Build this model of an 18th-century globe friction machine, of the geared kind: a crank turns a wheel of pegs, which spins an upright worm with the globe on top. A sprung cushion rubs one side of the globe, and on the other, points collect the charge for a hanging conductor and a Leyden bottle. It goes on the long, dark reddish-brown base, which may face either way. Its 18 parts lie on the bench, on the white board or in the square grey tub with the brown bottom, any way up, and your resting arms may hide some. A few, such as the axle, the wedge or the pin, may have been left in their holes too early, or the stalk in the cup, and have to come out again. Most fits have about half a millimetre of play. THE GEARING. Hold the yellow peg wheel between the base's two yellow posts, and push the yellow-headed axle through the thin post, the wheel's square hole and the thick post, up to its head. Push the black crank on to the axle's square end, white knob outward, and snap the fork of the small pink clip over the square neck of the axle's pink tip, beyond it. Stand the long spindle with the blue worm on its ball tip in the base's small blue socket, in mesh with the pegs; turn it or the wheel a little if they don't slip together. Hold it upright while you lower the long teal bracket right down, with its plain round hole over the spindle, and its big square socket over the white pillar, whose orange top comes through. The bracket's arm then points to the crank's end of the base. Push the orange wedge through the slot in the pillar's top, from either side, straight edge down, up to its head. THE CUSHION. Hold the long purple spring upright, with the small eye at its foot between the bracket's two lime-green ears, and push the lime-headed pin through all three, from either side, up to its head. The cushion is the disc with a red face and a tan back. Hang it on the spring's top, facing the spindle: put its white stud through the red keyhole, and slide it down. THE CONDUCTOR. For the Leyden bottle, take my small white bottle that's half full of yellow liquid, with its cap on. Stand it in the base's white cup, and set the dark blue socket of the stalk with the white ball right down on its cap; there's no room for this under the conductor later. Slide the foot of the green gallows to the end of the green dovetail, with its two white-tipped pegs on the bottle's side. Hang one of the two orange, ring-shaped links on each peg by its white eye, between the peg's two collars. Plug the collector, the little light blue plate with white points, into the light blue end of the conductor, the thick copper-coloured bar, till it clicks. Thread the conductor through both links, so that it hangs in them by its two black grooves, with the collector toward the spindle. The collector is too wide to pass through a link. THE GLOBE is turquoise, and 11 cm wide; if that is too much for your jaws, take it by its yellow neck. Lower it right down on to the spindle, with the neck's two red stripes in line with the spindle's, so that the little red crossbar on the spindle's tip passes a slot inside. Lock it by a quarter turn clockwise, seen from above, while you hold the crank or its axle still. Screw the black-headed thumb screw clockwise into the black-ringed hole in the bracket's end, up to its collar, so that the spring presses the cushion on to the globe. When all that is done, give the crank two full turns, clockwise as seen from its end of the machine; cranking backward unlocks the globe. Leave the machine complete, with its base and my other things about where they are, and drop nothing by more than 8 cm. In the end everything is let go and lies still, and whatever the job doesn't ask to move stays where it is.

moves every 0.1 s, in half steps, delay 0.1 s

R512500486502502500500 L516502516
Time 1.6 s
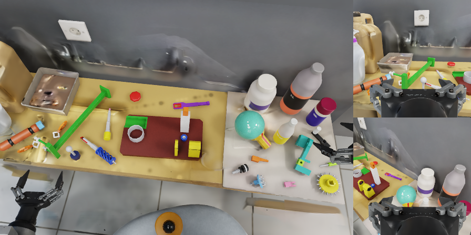C563 R599673328456561566584501555102e621632186 L399713315505530595600501495102e440690164

R522500471504504501500 L530502532
R533522464508512503500e457488450 L551504543500502498460
R535544464511516506500e445498444 L556506548500500500460e486510516
R523546467505514505500 L545506537502500500460e479502509
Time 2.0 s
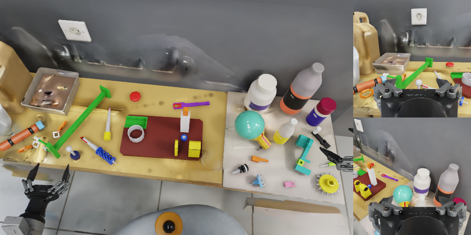C563 R604675324459556572586498551102e615632180 L404714321504530595600501496083e440692167

R521548477507512505460 L548508531496504499468
R521554479510512503460 L546516535488500498480
R528564474509514505460 L549510541488500500491
R528564474509514505470 L549510537484500500500e475516537
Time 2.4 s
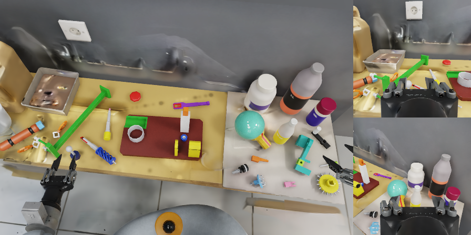C563 R609685318465550579590497543067e606636173 L413717328503536593600501496043e437694171

R530566474507514507482 L548512535480498499500e466518544
R528564476507512507492 L548510535480500499500
R530564476509512505500 L548512535480500499500
R530566472509514505500 L541514536478498501500
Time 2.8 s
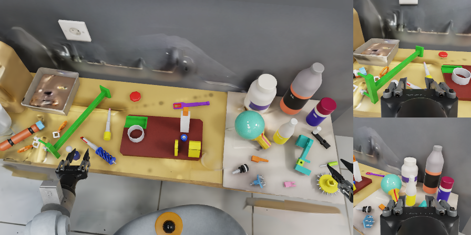C563 R614697314470544585594497535044e599642170 L422722334502550586600500498042e429697181

R528566472507514505500 L541514536478498499500e273428580
R528564470507512505500 L537536527471502504500e290420604
R529562468507512505500e484518498 L537544525469502506500e352432623
R529564466507512505500e490512501 L528534528475502507500
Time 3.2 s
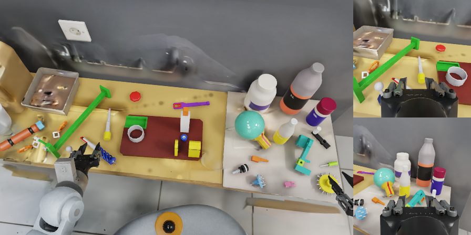C563 R620709308476537590596497527044e593649168 L429725341501564577600497501042e401689197

R527566463505512505500 L524526530479500503500
R529566464505512505500 L516528528480500501500e454462601
R527564465507512505500 L510526528479500503500e461460595
R517540478503508505500e507504505 L500514518489500505500
